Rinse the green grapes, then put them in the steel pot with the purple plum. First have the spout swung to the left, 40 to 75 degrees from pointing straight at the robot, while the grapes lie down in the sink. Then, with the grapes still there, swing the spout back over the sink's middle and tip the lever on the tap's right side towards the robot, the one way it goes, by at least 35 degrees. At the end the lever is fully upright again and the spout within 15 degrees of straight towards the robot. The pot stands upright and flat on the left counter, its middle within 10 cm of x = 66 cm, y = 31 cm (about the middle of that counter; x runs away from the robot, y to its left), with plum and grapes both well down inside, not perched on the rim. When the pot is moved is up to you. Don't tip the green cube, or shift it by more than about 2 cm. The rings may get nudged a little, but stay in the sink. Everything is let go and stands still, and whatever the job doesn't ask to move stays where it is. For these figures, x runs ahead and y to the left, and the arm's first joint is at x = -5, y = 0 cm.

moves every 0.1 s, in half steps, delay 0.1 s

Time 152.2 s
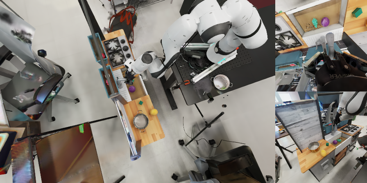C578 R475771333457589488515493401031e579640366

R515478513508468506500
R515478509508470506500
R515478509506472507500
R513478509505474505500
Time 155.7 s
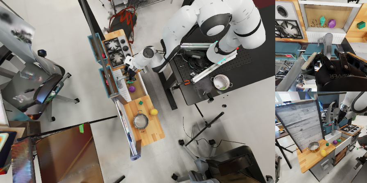C578 R477769338456588485539503408052e579637373

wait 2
R513464503
R527430508499500502500
R539420515500496502500
R555420523
R555442538507482504500
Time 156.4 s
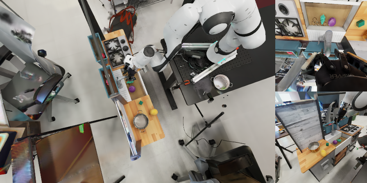C578 R476763338454588485539504408052e581634374

R549466548510470508500
R536482555514462513500
R527492559514458515500
R517496553515456517500
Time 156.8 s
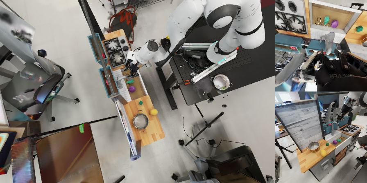C578 R479758344452586483550511414052e583629378

R510500547515454519500
R501508539515454519500
R494518532514454521500
R483524525514454521500
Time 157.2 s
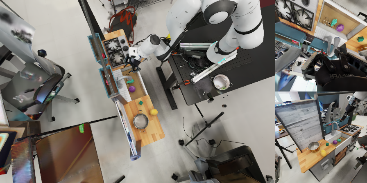C578 R480759352448583479566523428052e582630384

R472530521514454523500
R465534517514456523500
R460536512514456523500
R458538506514454523493
